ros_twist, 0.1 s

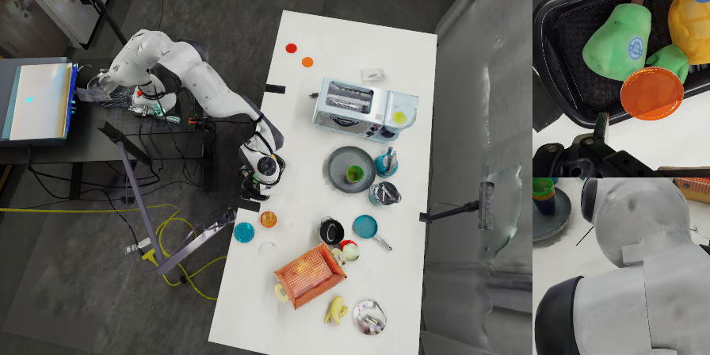R 533 -461 114, 4 11 -99, 74 67 10, 88. Camera 503 -807 1438, 1 26 -96, 100 -4 0

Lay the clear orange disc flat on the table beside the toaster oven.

twist: {linear: {x: 0.005, y: 0.010, z: -0.100}, angular: {x: 0.00, y: 0.00, z: 0.00}}
gripper: {position: 0.088}
